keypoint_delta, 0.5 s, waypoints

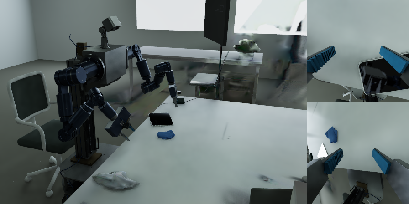R -135 749 1500, 51 81 29, -43 54 -72, 62. L 178 767 2068, 24 97 -2, -11 1 -99, 92. Camera 852, 0 34 94, 100 0 0

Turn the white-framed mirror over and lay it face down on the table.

R495551611540400519552447589 L489524383515502512469502512
